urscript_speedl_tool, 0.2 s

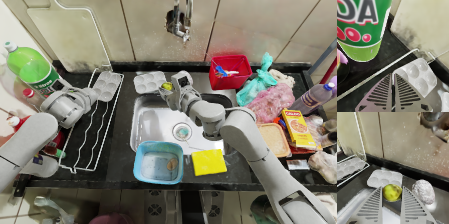R -10 634 427, -38 58 72, 89 0 46, 49. L -344 677 408, -20 78 59, 67 -33 66, 5. Camera 735, 0 90 44, 100 1 0

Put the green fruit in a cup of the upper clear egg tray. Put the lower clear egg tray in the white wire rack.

speedl(in_tool([0.086, -0.106, 0.202, 0.09, -0.17, -0.04]), a=5) # right
rq_move(173) # right
speedl(in_tool([0.003, 0.001, -0.003, 0.00, 0.00, 0.00]), a=5) # left
rq_move(250) # left
